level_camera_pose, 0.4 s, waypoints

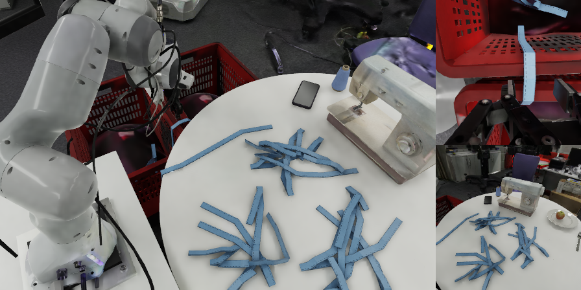R -182 908 928, -1 100 -1, -49 0 87, 50. Camera 843, 0 77 64, 100 0 0
R454727482499600499451500587050

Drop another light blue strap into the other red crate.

R454732485499600500451500587051
